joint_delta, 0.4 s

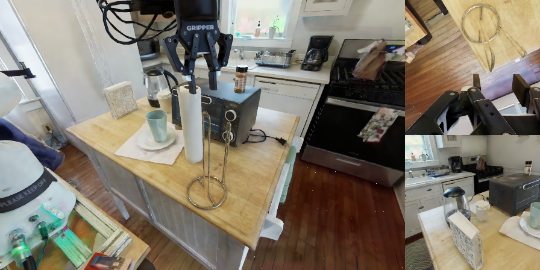R joints -51 -17 5 -128 -10 111 80, 299 -363 339, -10 -14 -99, 85 -53 -1, 44. Camera 8 -539 448, 70 43 -56, 51 -86 -2

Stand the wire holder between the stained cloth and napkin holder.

R498526496437489591519500
